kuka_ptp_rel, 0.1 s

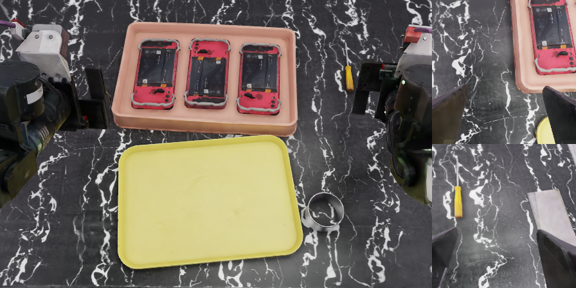R joints 7 86 33 29 21 -1, 403 -318 98, 90 -25 -37, -20 -97 16, 90. L joints -15 76 36 12 -6 -8, 372 223 115, 88 -11 -47, -9 -99 6, 90. Camera -6 -7 710, 44 0 -90, 1 -100 0

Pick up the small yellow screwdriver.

R: PTP_REL {A1 -0.05, A2 1.73, A3 2.64, A4 -1.89, A5 -0.87, A6 0.30}
L: PTP_REL {A1 -2.50, A2 2.13, A3 2.00, A4 -0.44, A5 -2.05, A6 -0.94}
